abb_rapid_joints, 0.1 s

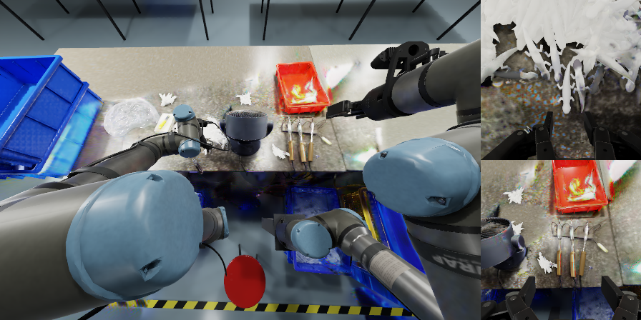R joints -74 -54 -112 -79 83 14, 369 -315 415, 46 -1 -89, 0 -100 1, 87. L joints -76 -93 -131 -46 91 14, 419 221 49, 0 0 -100, 0 -100 0, 45. Camera 77 -6 758, 37 2 -93, 2 -100 -1
T_ROB_R: MoveAbsJ [-73.5,-54.1,-111.6,-79.1,83.1,14.4], vmax, fine, tool0;
T_ROB_R: g_MoveTo 87.3;
T_ROB_L: MoveAbsJ [-76.0,-93.1,-131.4,-46.4,91.0,13.7], vmax, fine, tool0;
T_ROB_L: g_MoveTo 45.4;

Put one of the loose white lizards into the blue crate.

T_ROB_L: MoveAbsJ [-75.8,-93.9,-131.9,-45.7,91.1,13.9], vmax, fine, tool0;
T_ROB_L: g_MoveTo 21.8;
